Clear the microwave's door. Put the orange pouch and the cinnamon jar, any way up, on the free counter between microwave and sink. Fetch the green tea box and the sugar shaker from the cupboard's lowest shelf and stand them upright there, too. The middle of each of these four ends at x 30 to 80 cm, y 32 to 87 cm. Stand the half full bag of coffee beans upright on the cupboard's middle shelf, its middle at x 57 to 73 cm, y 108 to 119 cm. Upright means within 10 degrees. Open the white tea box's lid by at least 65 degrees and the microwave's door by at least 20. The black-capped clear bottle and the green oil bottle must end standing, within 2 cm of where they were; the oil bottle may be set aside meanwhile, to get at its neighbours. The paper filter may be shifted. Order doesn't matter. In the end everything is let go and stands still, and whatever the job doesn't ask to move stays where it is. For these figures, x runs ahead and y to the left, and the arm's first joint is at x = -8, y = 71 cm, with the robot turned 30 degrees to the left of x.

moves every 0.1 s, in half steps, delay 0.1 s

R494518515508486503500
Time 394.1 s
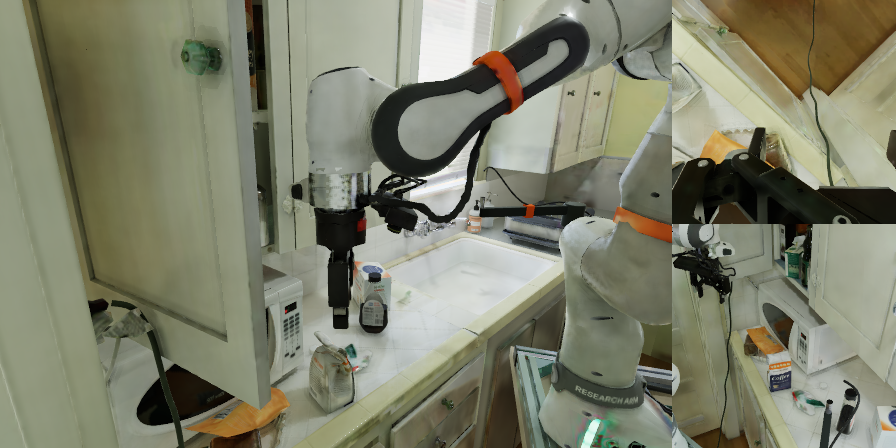C518 R502581379502600494493495400083e616482388

R488538531515472506500
R482554546521460508500
R480566552524456508500
R481566550525452506500
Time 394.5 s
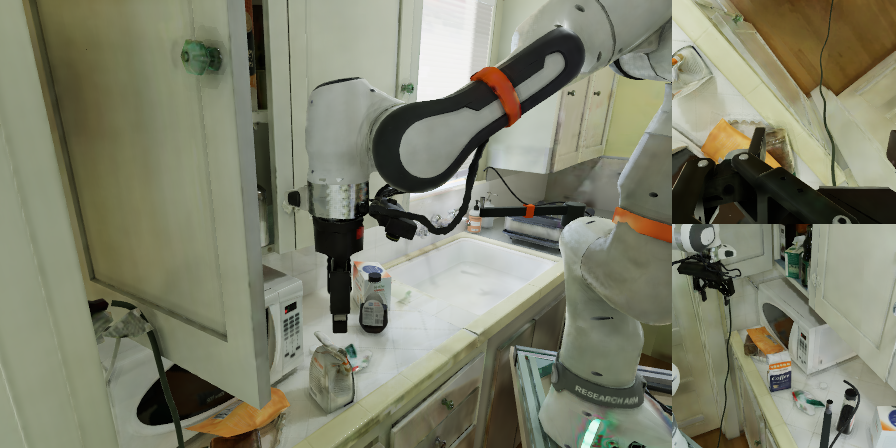C518 R500587384500600502508502400083e613482388

R482566551526452504500
R485562548529450501500
R485560548528450498500
R487558545528452498500
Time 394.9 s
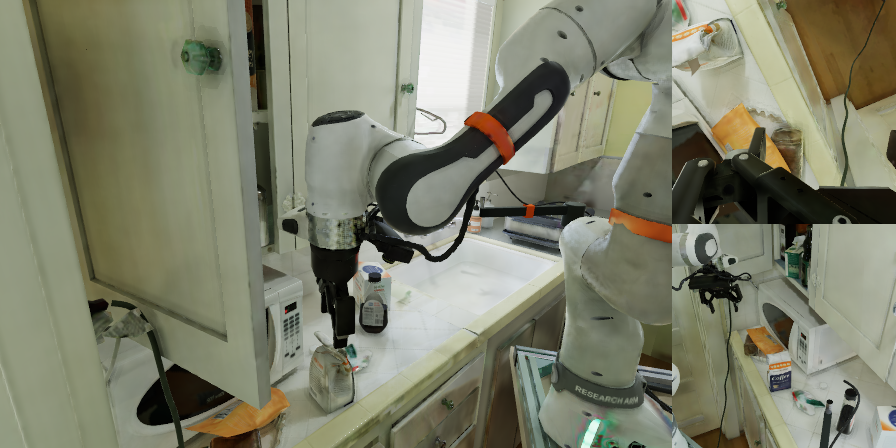C518 R498595390497599514528514405083e609482389

R490558545528452496500
R493556544526452494500
R495556541527452493500
R497554538526452492500
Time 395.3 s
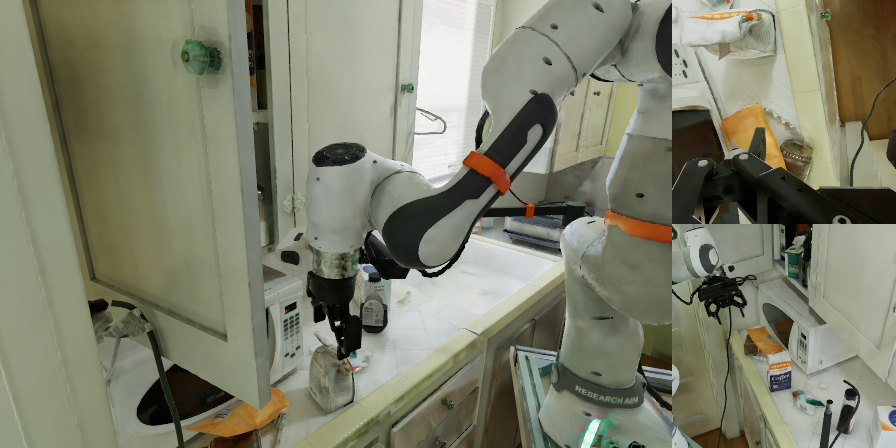C518 R497605397495596529552527419083e602482390

R500554534527452490500
R501552533527452490500
R504550532527454487500
R505548531525454486500
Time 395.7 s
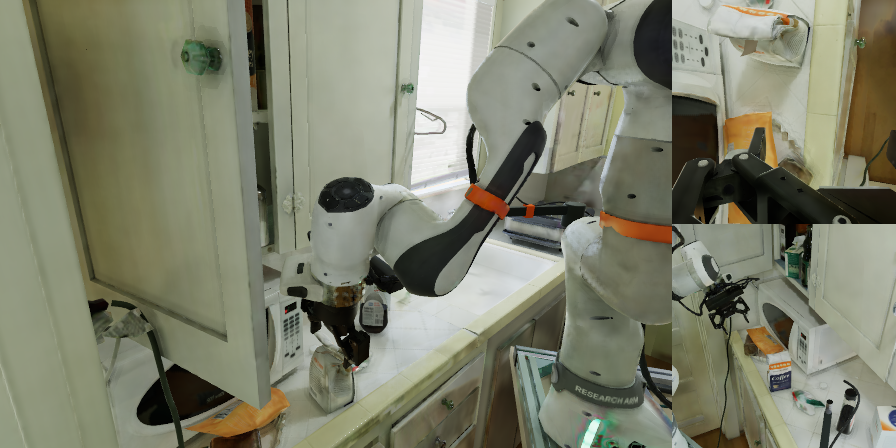C518 R497613403492591541571534438083e597483390

R506548529525454486500
R506546529525454486500
R508546530523452485500
R508544530522454484500
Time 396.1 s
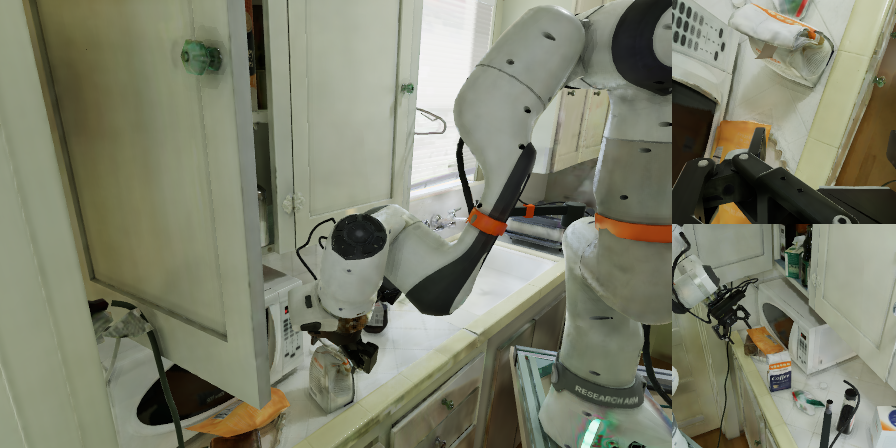C518 R499619407489586550584535458083e592484391

R509542529522454484500
R510538530522454484500
R510538530522452484500
R512536531522452484500
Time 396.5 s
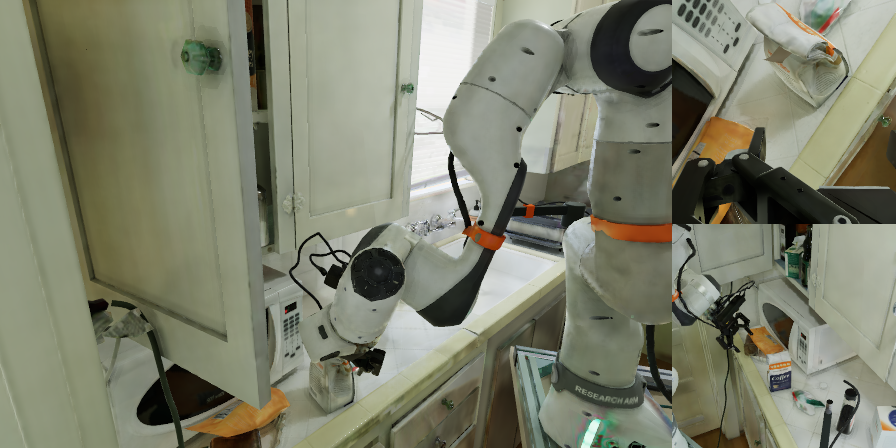C518 R500625411484580557593531482083e587485392

R514534532522452484500
R515534533523454482500
R517532535523454482500
R516532536523456482500
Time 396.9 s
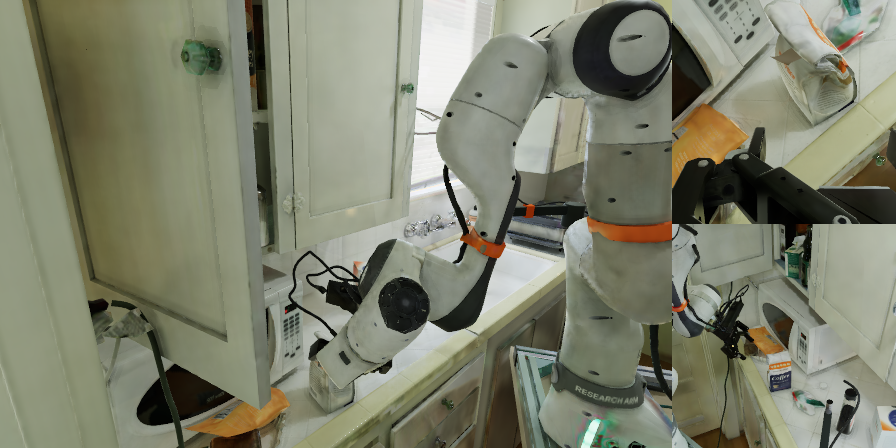C518 R502631415476575562597524509083e583487394

R516530539525456483500
R516528539525458483500
R514524535523462485500
R513520529521468488500
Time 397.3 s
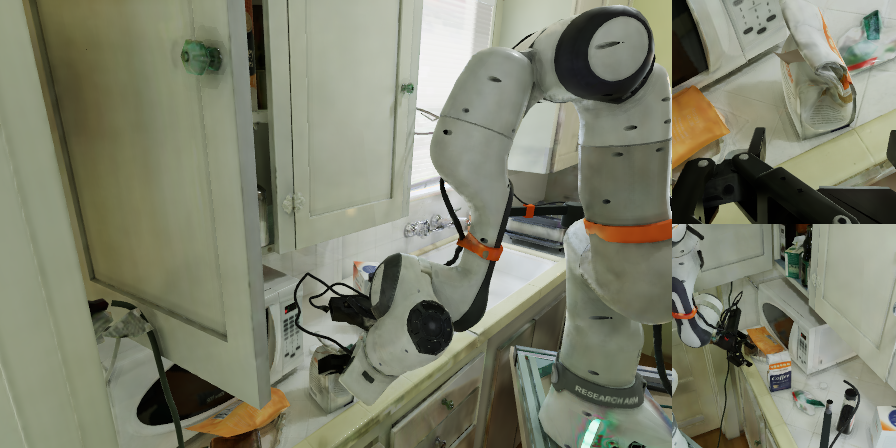C518 R505636420467569564593512535083e579488395

R508512520514480491500
R506508519512484494500
R504506518512484494500
R505506521512482494500
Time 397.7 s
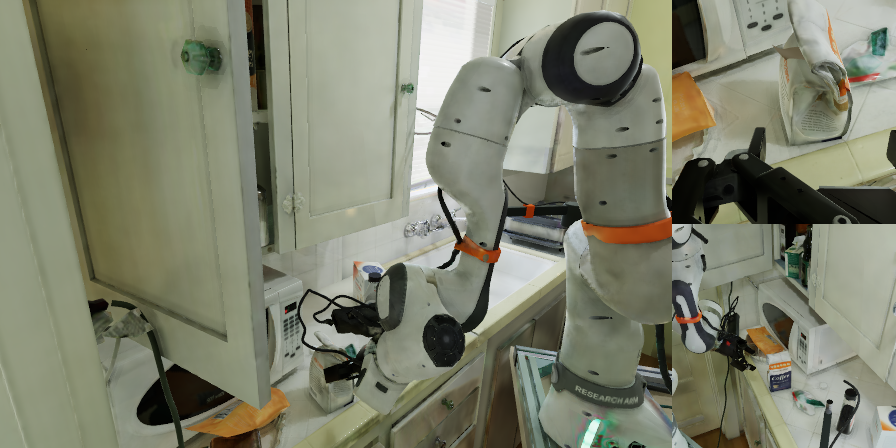C518 R506639422463566565589506544083e576490396

R508510520513482492500
R509510521515482493500
R507506517511486495500
R503504512507492497500
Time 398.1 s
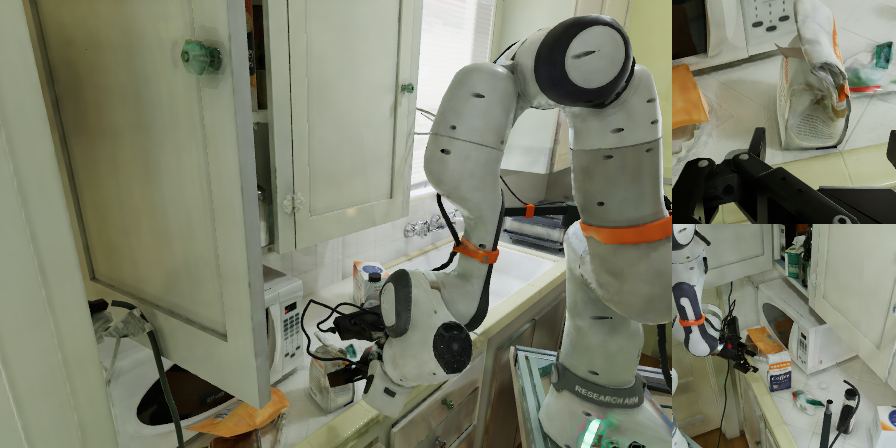C518 R507640424460564566586501552083e575491397

R501498508
R500496507
R500494507
R500494507
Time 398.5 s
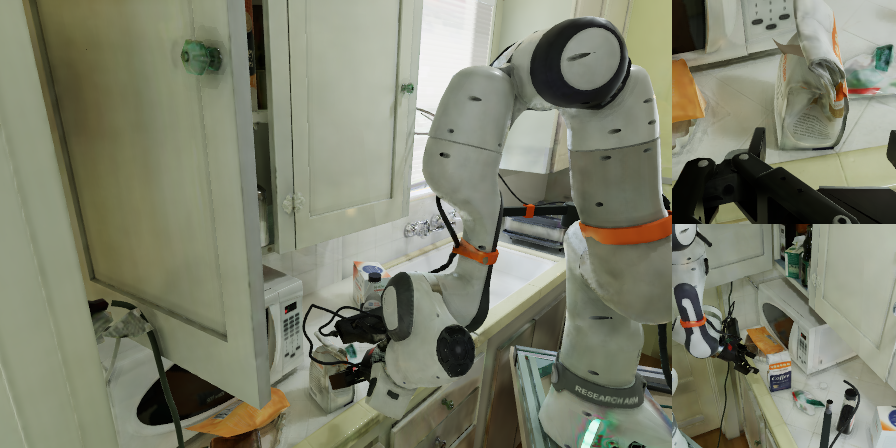C518 R507641424460564566585500552083e574491397

R500496507
R501496506
R502498504
hold
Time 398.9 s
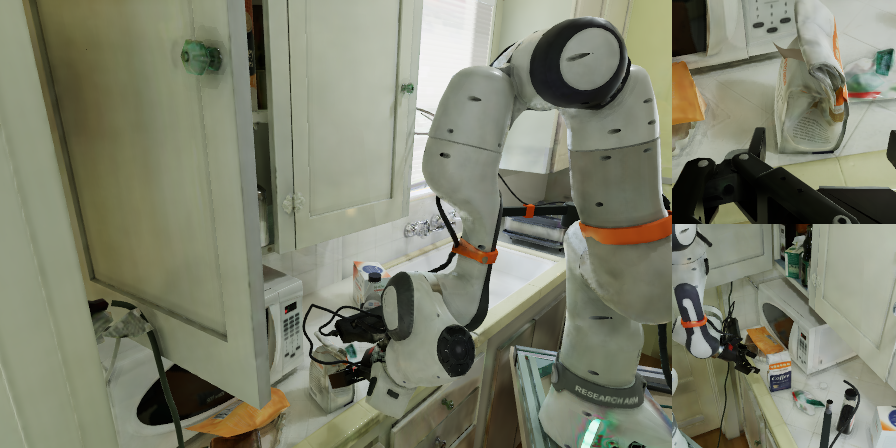C518 R507641425459563566585500553083e574491397

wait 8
R490514517
R477532535
R469548549
R466560550
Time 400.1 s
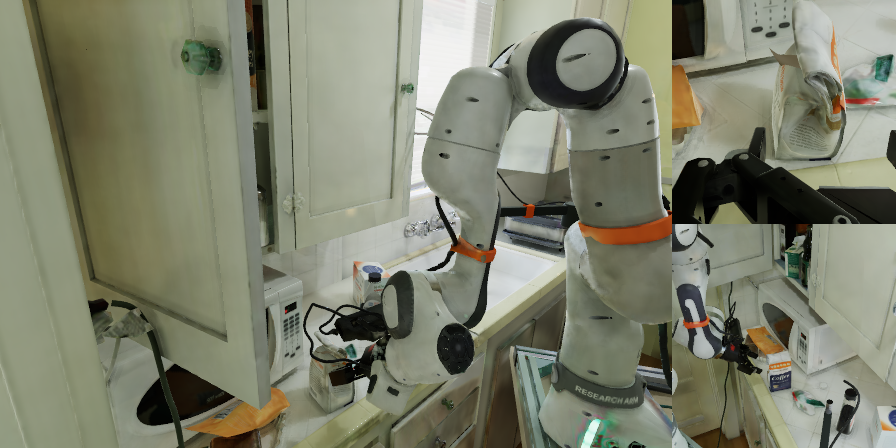C518 R506641429458562566584499554083e573492399

R465566541
R468562531
R469556522
R474548516
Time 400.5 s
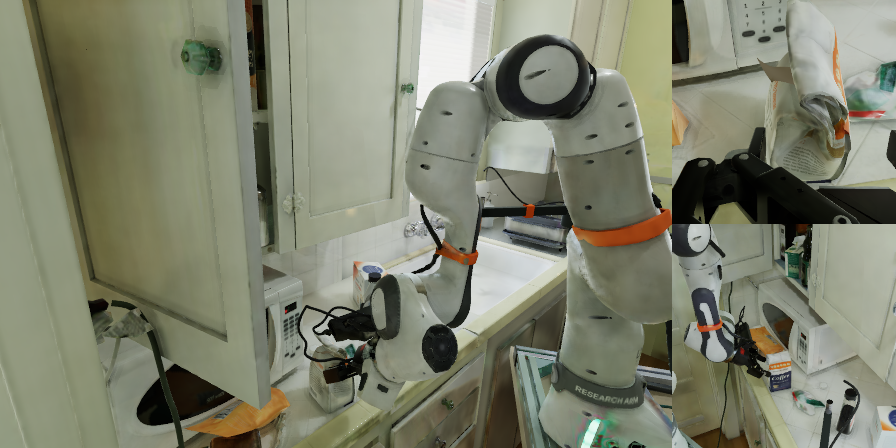C518 R503647436459562566584498554083e567496402

R476542512
R480538510
R481536509
R483534510
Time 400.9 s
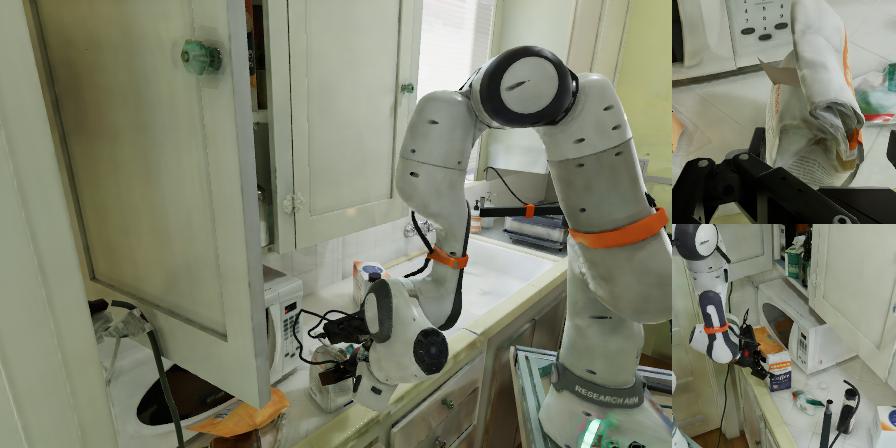C518 R501649438459562566584498554083e564498404

R483534510
R485532507
R488528503
R490526500
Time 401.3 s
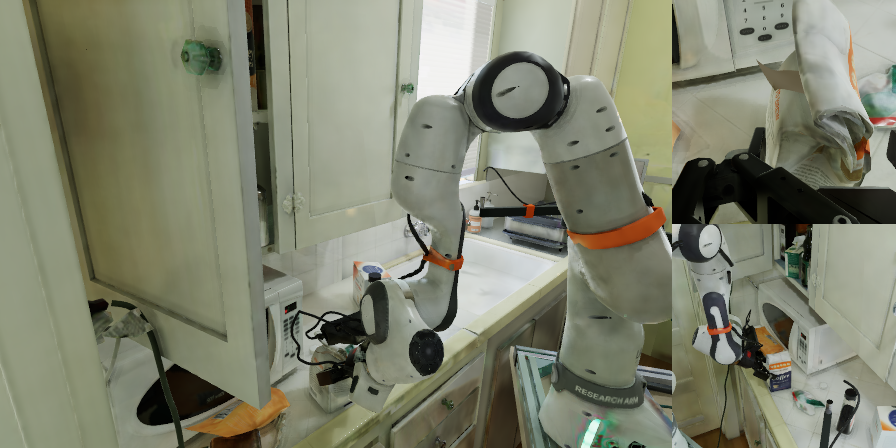C518 R500651440459562566584498554083e562499405

R491522499
R491522499
R491520499
R494520498
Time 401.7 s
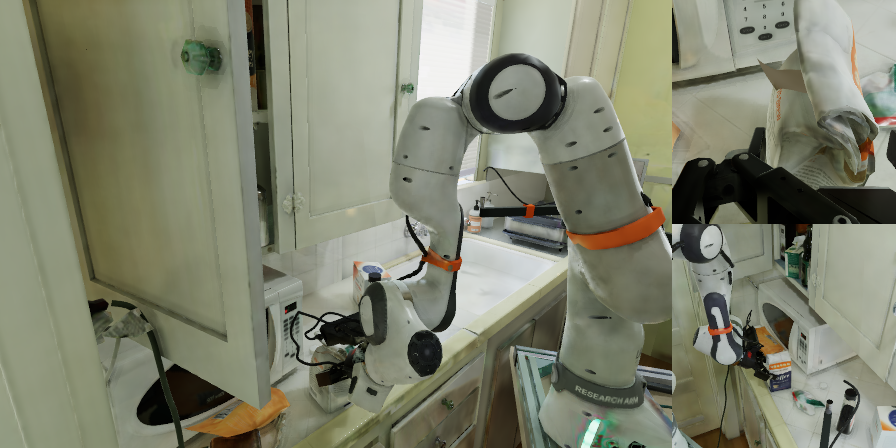C518 R499652440459563566584499554083e561500405

R496516499
R498510499
hold
hold
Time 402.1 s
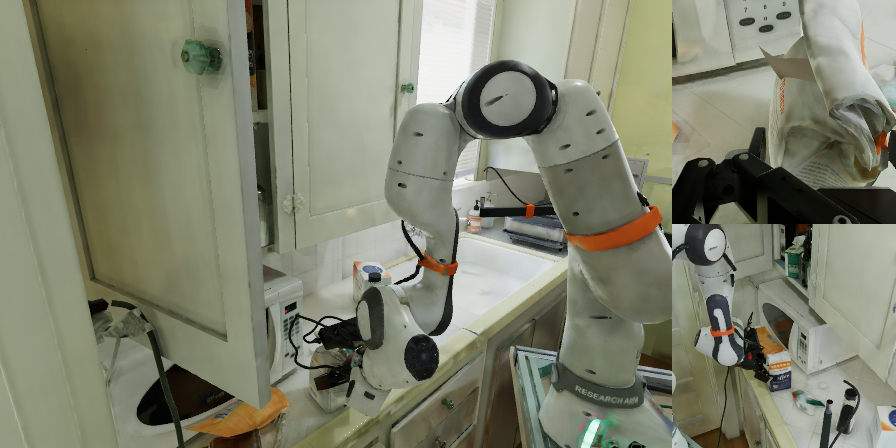C518 R498654439459563566585500553083e560502406

R500494500
R500494500
R500494500
R500494500
R500494500
R500494500
R500494500
R501494498
R501494498500500500460
R501496498500500500460
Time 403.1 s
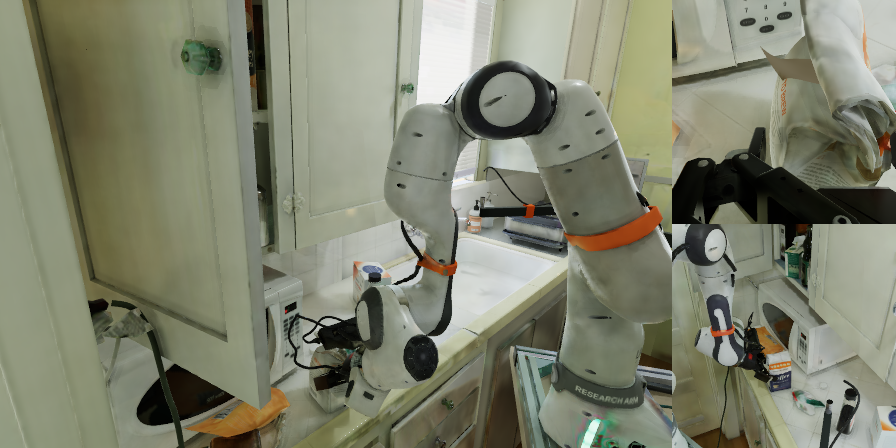C518 R498654440459563566585500553080e560502406

R504498498500500500460
R504498498501500498460
R504500498501500498460
R504502498501500498460
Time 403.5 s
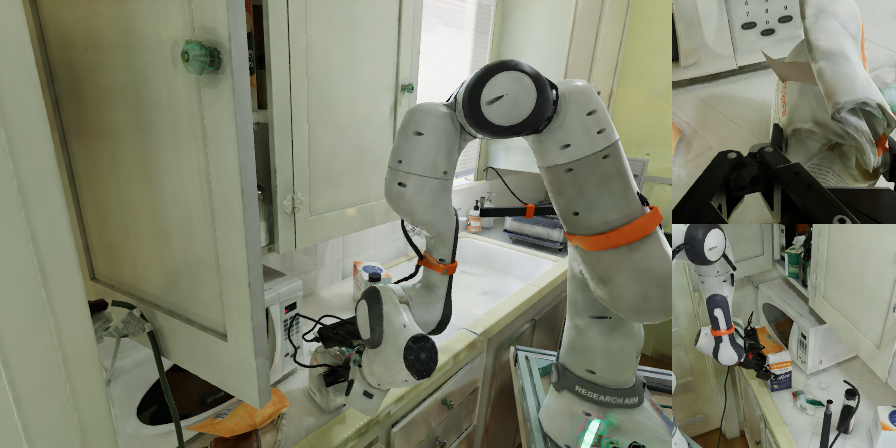C518 R498654440459563566585500553060e560502406

R504502498501500498460
R504502498501500498460
R504502498
R504502498
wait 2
R503482500
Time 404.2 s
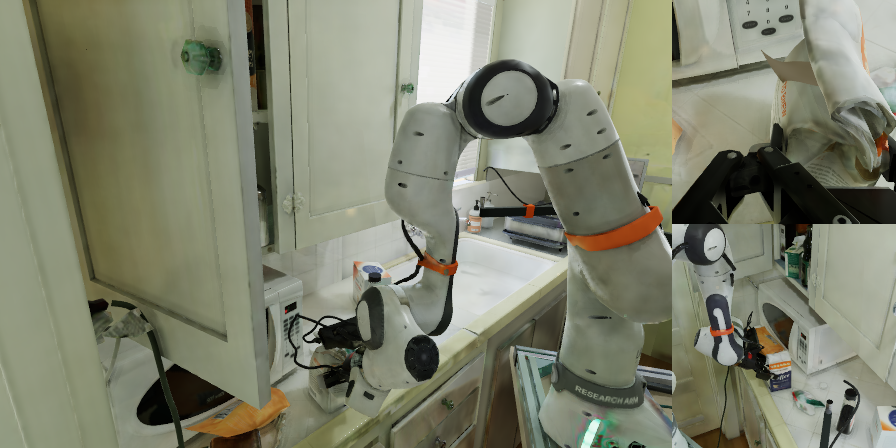C518 R498654439459563566585500553060e560501405

R503462500
R502442501
R497424500
R493432503
R495448504
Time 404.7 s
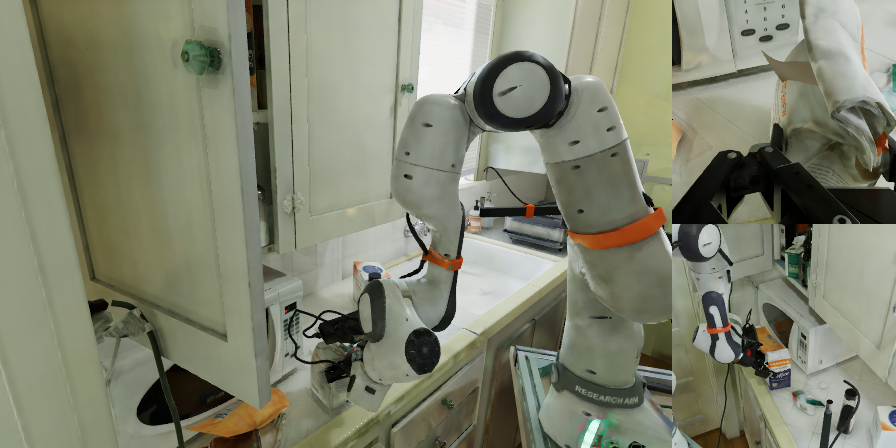C518 R499648439460563567585498553060e564498404

R496468505
R498482503
R496488505
R494488505
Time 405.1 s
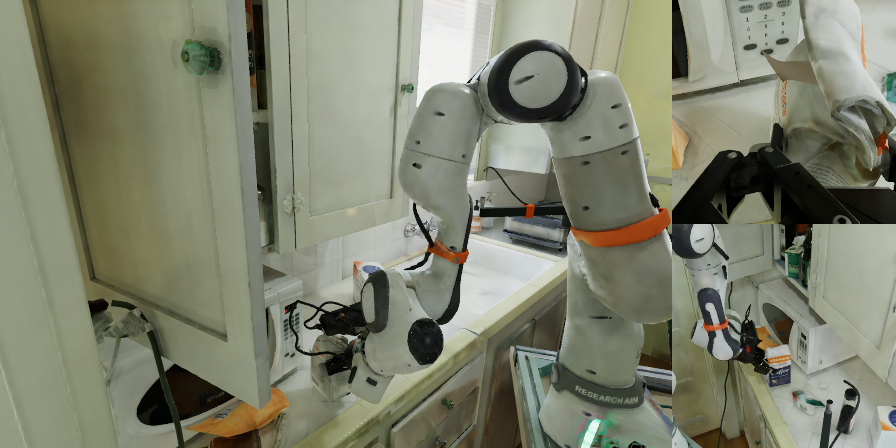C518 R499645439459563567585498553060e567496403

R492488504
R492490504
R495494504
R496498502
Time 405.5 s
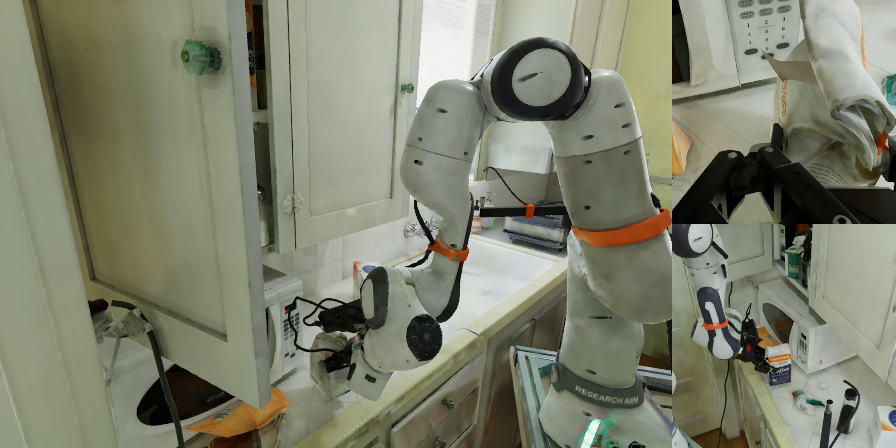C518 R499644439459563566585499553060e568495403

hold
hold
hold
hold
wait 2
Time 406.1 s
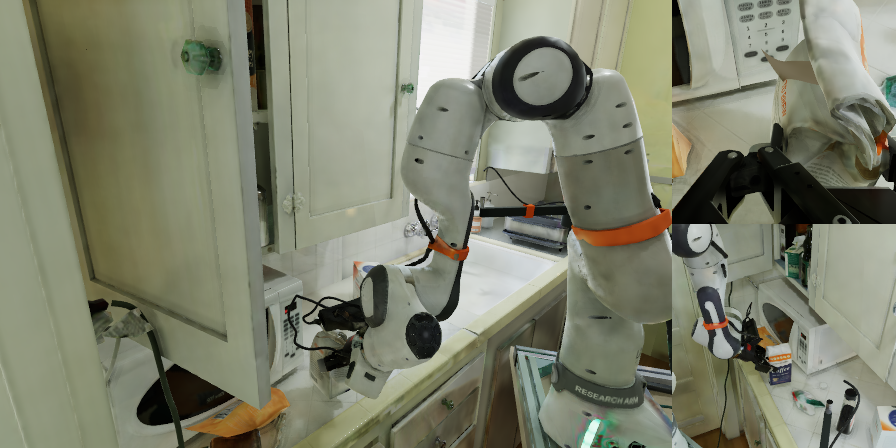C518 R499643440459563566585499553059e569495403

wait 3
R489456492499506502490
R479408488500512503490
R470362480502516504490
R465332477504516505490
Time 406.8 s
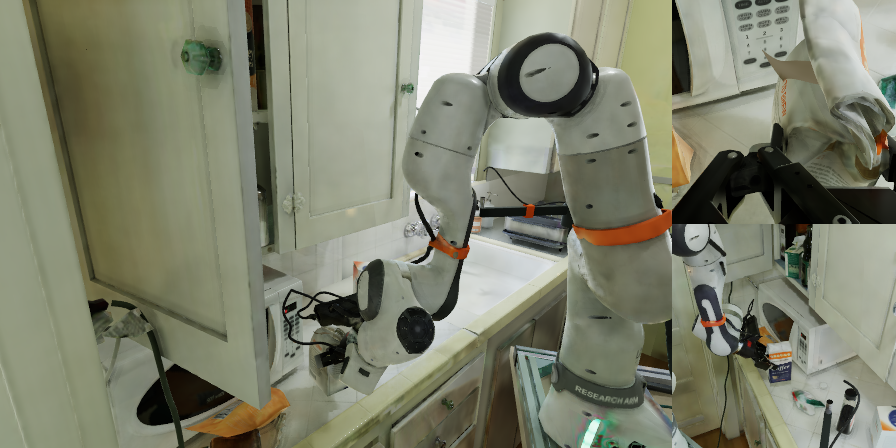C518 R497639439463564568587499548059e572493402

R469320475504514505490
R474322474504512505490
R477328474505510504490
R479332475505510504490
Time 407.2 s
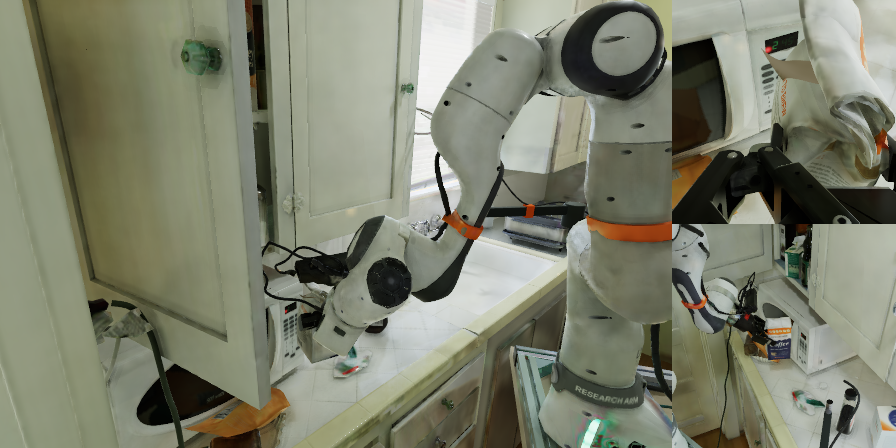C518 R489611436468563571592501540059e589485395

R479334475508508503490
R478336476509506501490
R478336476509504501490
R478338476507504500490
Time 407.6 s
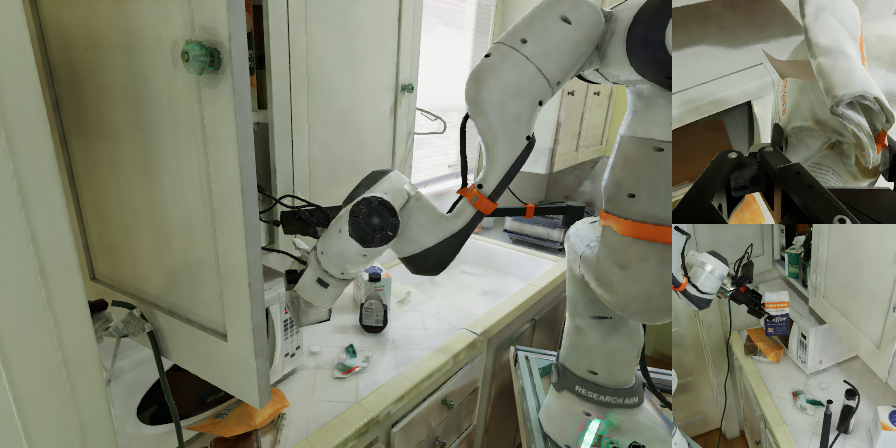C518 R485590432469562572593502538059e601482391

R476340475507502500490
R474342474508500499490
R472344474508496499490
R472346474506494499490
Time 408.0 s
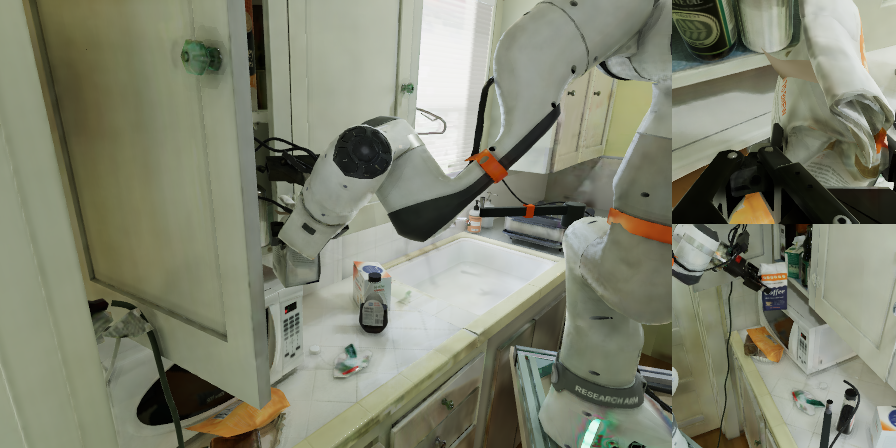C518 R479563428467560573592502539059e611482389

R470346473504492498490
R470346473504492498490
R468348472504490498490
R468350472504490498490
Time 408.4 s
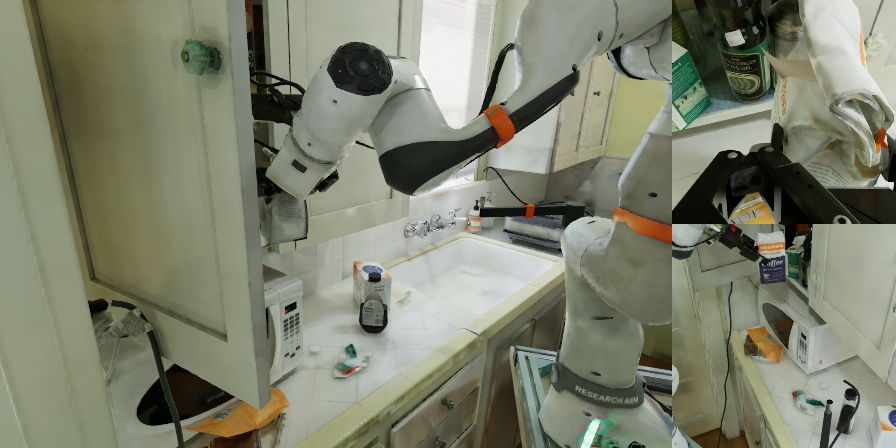C518 R473539424462558572589503545059e615482388

R463354473504490498490
R458354477502490497490
R445360484502490497490
R431364490504490495490
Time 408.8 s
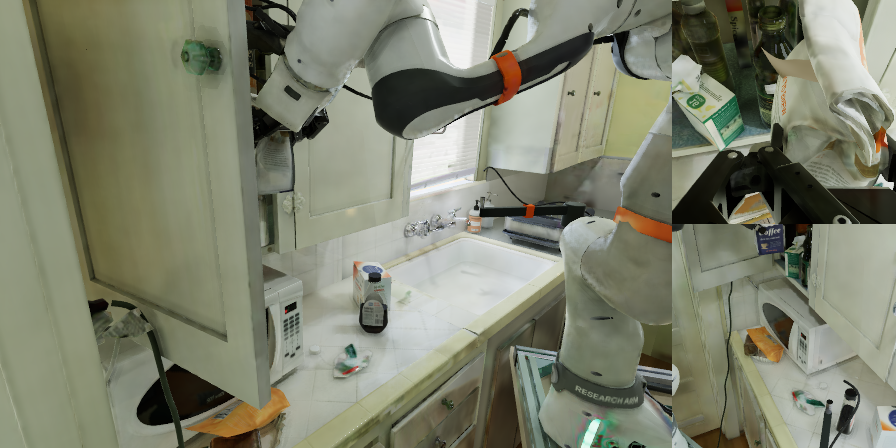C518 R468515420455556569585503553059e615482388

R408376500505492496490
R391388507505492496490
R375400518502494497490
R365406526502494497490
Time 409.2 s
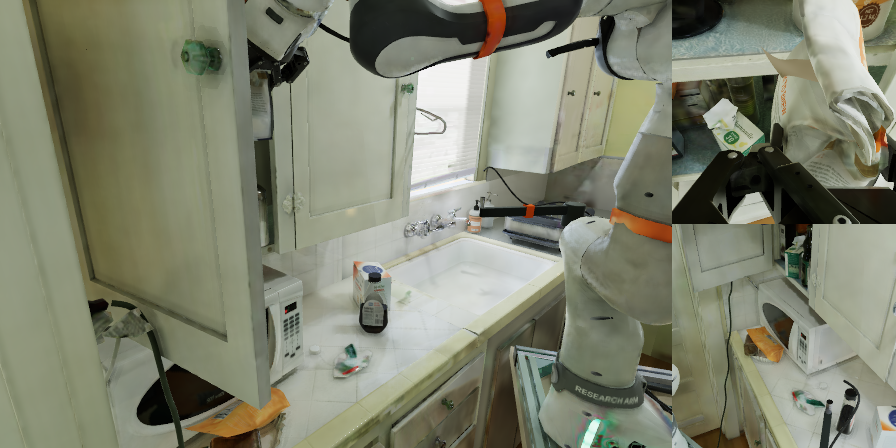C518 R460496420450553568581502558059e609482389

R372430540502496497490
R381452552
R391470559501500496490
R415484549
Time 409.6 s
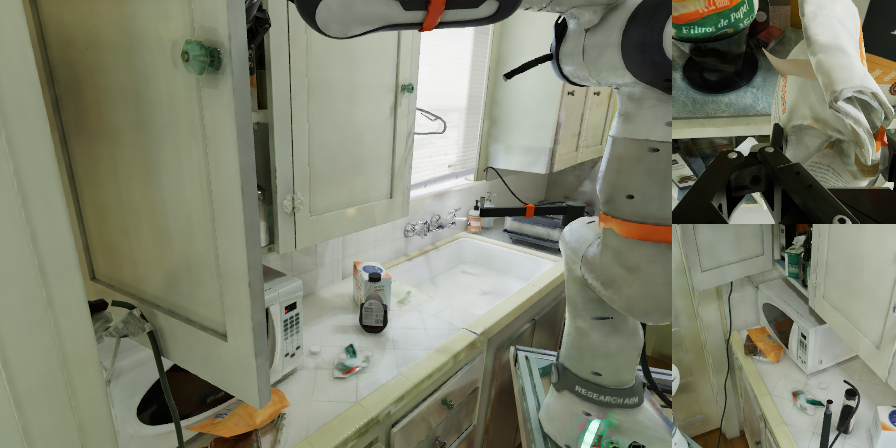C518 R443482426447551567578500562059e593484392

R421496554
R425506562
R424510571
R434514561
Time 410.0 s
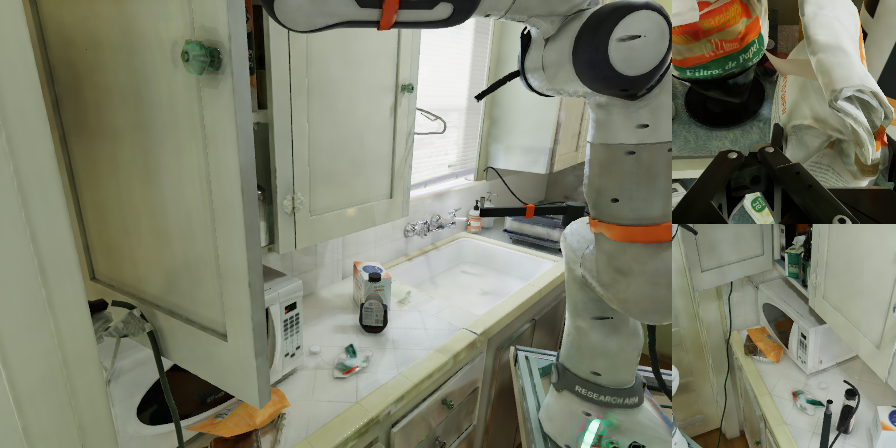C518 R434480434447551567578499562059e582487394

R432518559
R434522553
R438522551
R442522547
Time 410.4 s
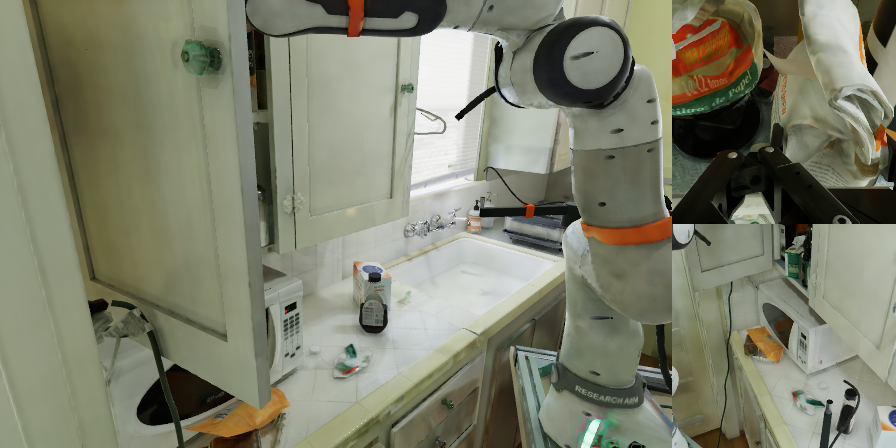C518 R428481443448552568579499562059e573491397

R446522540
R454526529
R462532519
R469534512
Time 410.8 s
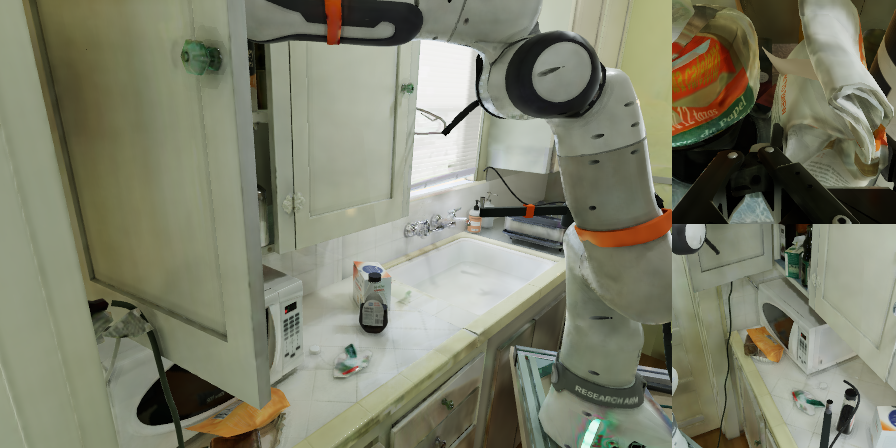C518 R424482448448552568579499561059e568495399

R471536509
R476536510
R478532506
R481532506
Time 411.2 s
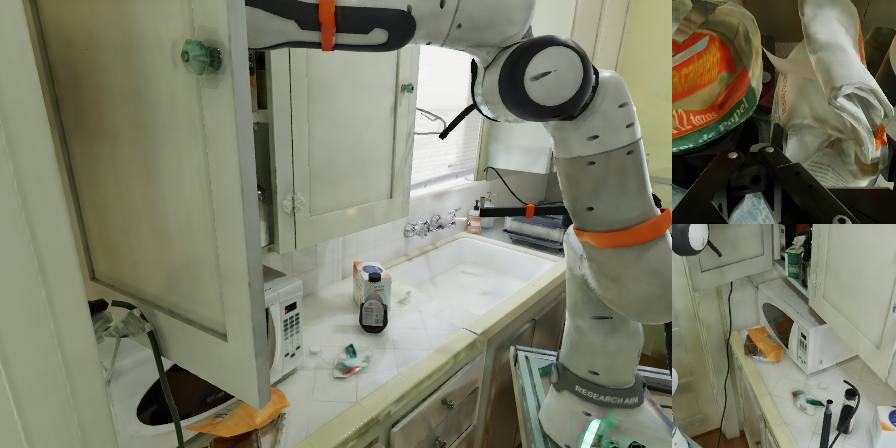C518 R422484449448552567579499562059e567496399

R483534503
R486532502499502502518
R486532502499502502518
R488530503497502500518
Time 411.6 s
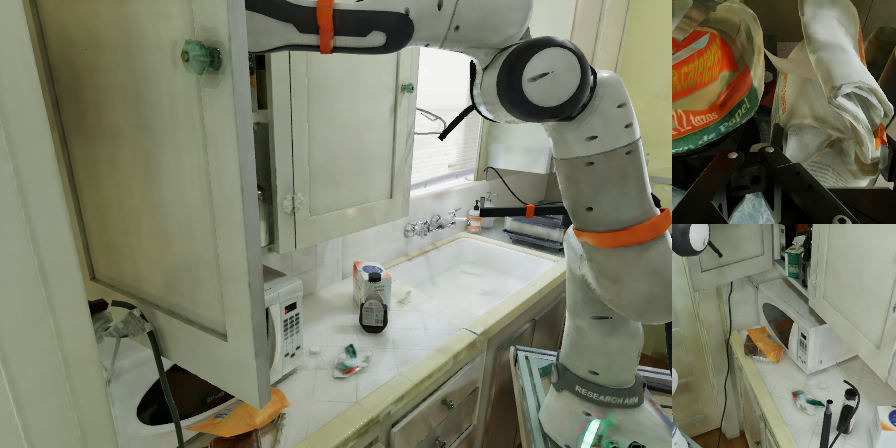C518 R421484449447552567578499562065e566496400

R490530503497504500512
R492532501
R493534500
R491532499
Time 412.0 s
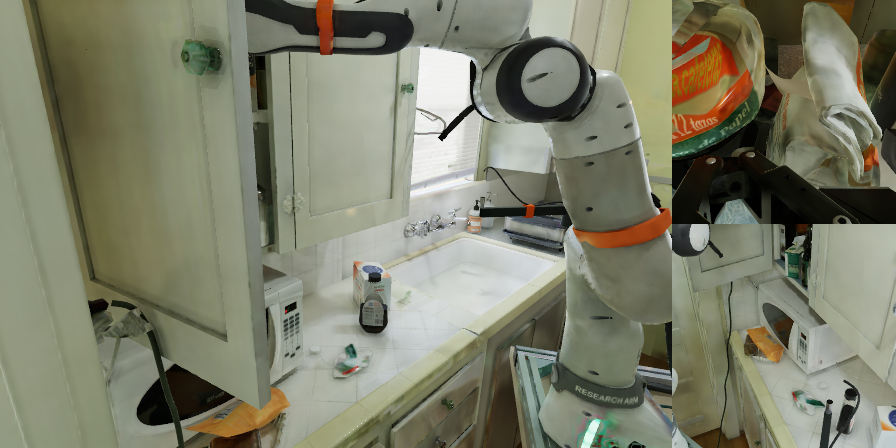C518 R421485450447552567578500562077e566496400

R494528498
R495516496
R498506496
hold
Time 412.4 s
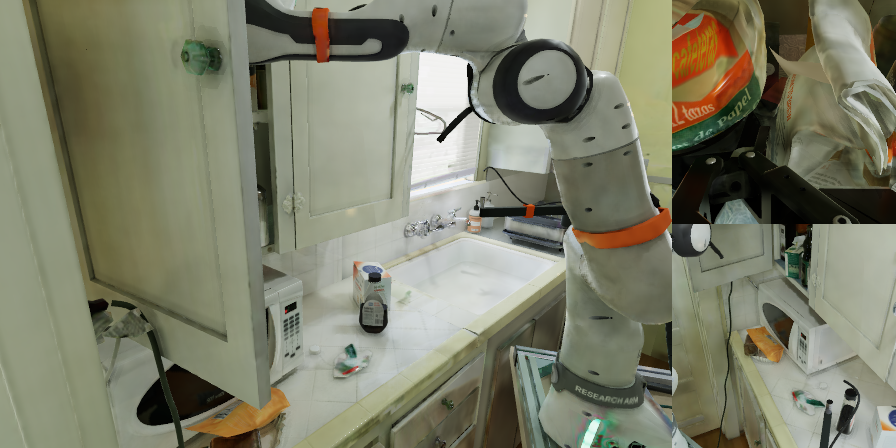C518 R420489450448553567579500561077e565496400

R501496498
R503496500
R503496500
R503496500
R503496500
R503496500
R503496500
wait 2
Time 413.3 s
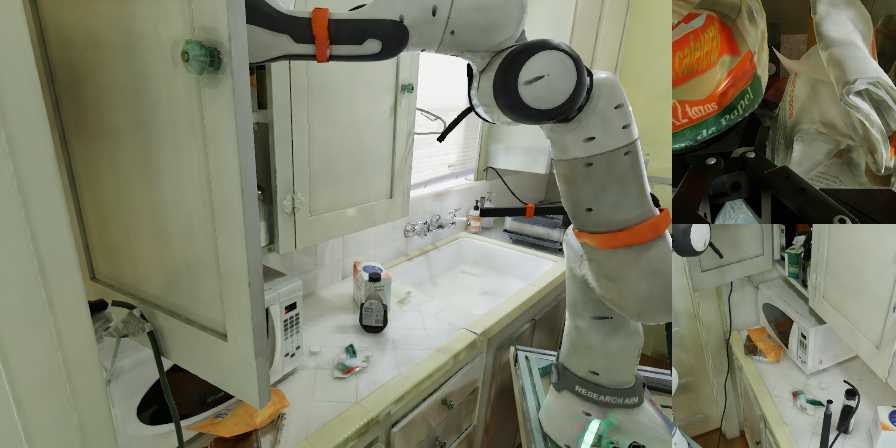C518 R420488449448553567579500561077e565496399

hold
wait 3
R518500479
R537498455
R540498452
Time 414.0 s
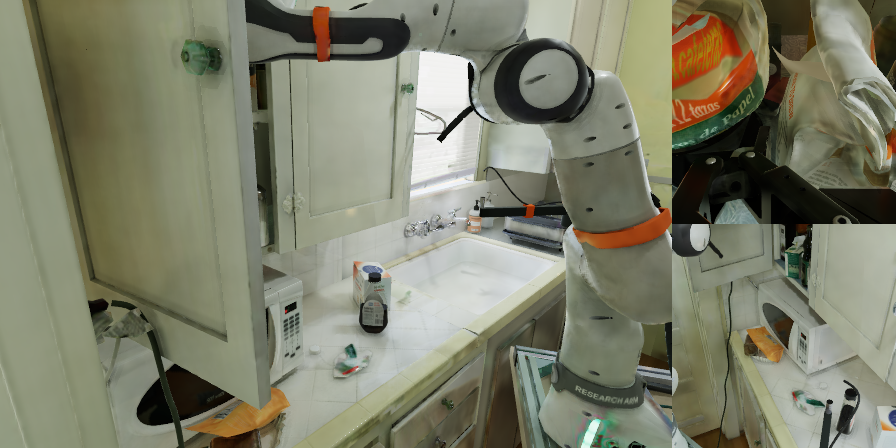C518 R420488448448553567579500561077e567495399

R553498440
R563500434
R556504447
R560520445499504502500
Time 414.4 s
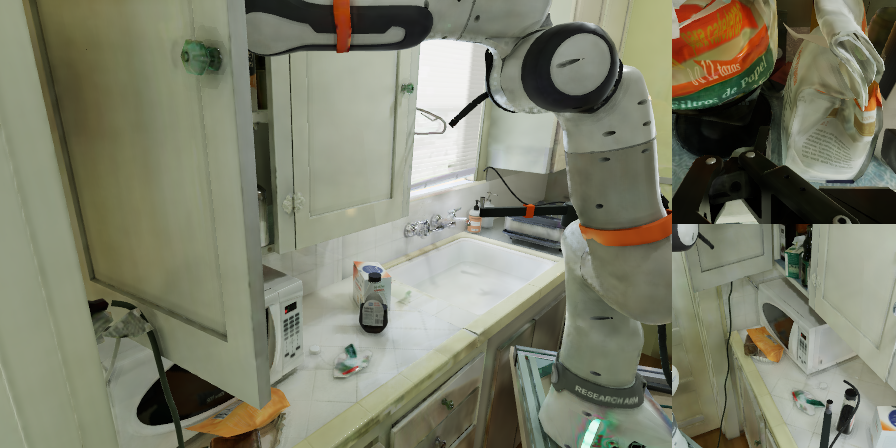C518 R426486439447553567579501562077e574491396

R563538444496508505500
R556540454496508505500
R550560462493510510500
R543574475491512516500
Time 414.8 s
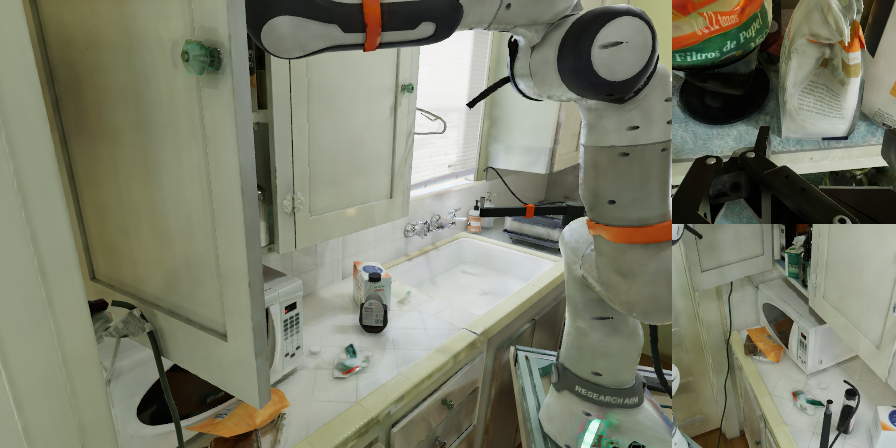C518 R433491432448553567581505558077e582487394

R537590480488514521500
R529572484491510519500
R528574486491510519500
R531574485489510522500
